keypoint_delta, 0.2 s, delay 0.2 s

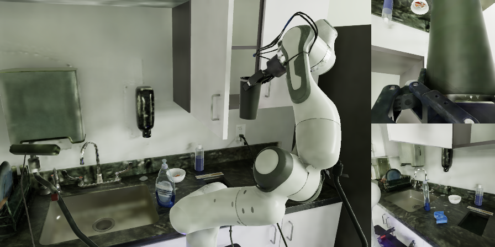R 257 176 1077, -59 65 47, -65 -4 -76, 85. Camera 818, 0 29 96, 100 0 0

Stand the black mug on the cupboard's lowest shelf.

R477493563476488479527497542
